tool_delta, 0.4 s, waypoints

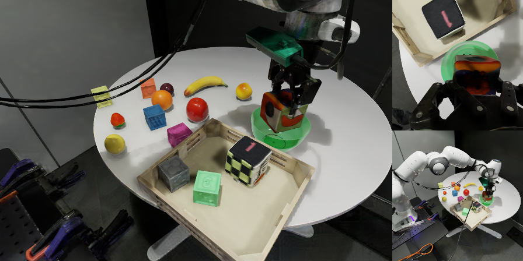R 210 322 460, -3 100 0, -32 -1 95, 69. Camera 461, -2 66 75, 100 2 0

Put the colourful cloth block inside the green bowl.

R496500542501498500460
